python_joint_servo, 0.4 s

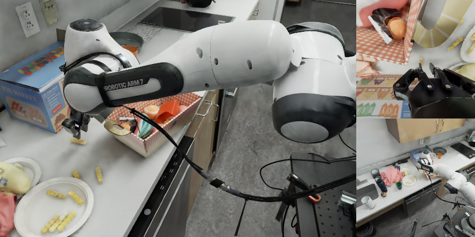R joints 8 59 -25 -56 27 127 -7, 850 -78 259, 28 -1 -96, 15 99 3, 31. Camera 446 450 819, 16 -75 -65, -98 -21 0
arm.servo_j([0.145, 1.033, -0.441, -0.975, 0.469, 2.219, -0.119])
arm.gripper.move(0.031)

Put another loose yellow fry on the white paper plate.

arm.servo_j([0.140, 1.002, -0.432, -1.041, 0.490, 2.280, -0.158])
arm.gripper.move(0.032)
